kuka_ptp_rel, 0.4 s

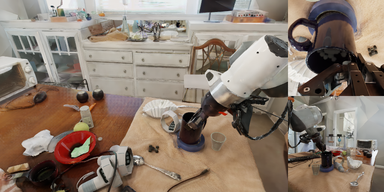R joints 12 2 -13 -150 -88 178 92, 477 73 120, 46 -4 -89, 8 100 -1, 9. Camera 384 532 507, 45 -73 -51, -85 -52 -1

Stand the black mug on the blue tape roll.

PTP_REL {A1 -0.07, A2 0.07, A3 -0.17, A4 0.14, A5 -1.15, A6 0.37, A7 1.12}
GRIP(30.3)
